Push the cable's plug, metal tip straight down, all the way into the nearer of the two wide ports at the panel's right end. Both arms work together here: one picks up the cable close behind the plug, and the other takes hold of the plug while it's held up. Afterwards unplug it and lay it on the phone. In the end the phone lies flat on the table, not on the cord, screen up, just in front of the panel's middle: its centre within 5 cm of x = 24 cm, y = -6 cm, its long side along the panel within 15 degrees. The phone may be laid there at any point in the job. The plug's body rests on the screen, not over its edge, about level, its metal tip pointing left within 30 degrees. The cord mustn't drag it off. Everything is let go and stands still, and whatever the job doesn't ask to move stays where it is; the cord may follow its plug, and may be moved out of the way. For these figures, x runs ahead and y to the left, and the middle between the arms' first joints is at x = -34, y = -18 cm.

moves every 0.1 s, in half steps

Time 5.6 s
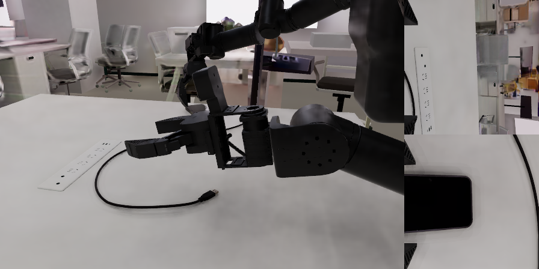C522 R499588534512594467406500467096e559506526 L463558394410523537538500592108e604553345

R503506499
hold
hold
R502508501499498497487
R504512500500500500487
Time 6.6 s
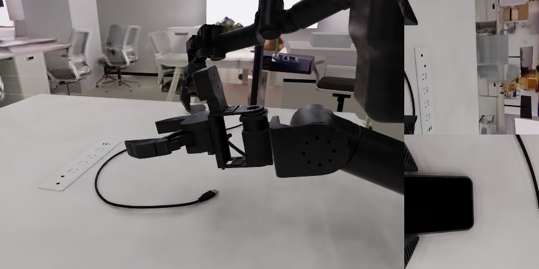C522 R500589534511594467406500467082e559507526 L463558394410523537538500592108e604553345

R501504498501500498488
R501502498500500500490
R500502500500500500492
R502502501500500500492
R502502501500500500492
R499504502496498498487
R502506501500500500490
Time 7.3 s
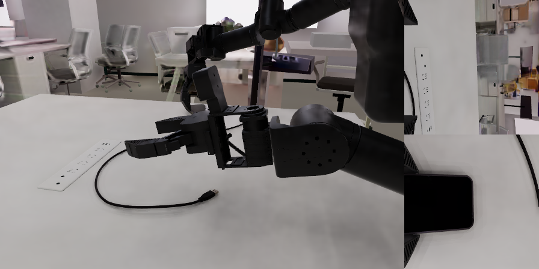C522 R500590534512594467406500467079e559507526 L463558394410523537538500592108e604553345

R502506501
R502506501
R502506501
R503506499
R503504499
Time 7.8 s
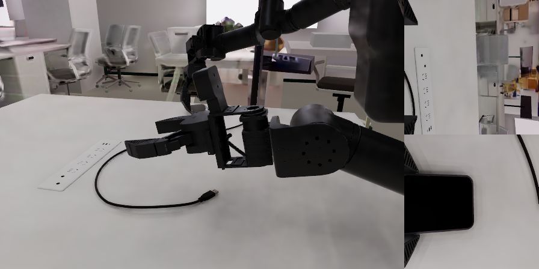C522 R500590534511594467406500467079e559506525 L463558394410523537538500592108e604553345

R503504499
R503504499
R503504499
R503500499 L500500500499500497500
R503496499 L503500499499498493500
R498488490 L504496497495498487500e479494466
R494480484500504500490e429426449 L504498495492498483500e468496460
R482472467501508503490e413402428 L506496496490498480495
